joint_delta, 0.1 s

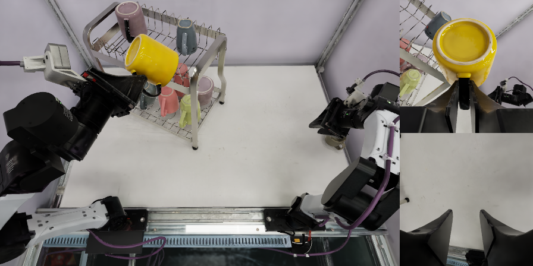R joints -33 79 68 -57 -31 -2, 277 -387 178, 56 24 -79, -29 -84 -46, 39. L joints -59 51 83 -30 -38 -39, 205 140 499, 94 -34 4, -28 -70 65, 13. Camera -126 2 848, 50 2 -87, 0 -100 -2

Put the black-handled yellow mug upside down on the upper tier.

R503538519507583462501 L632527547486639567487
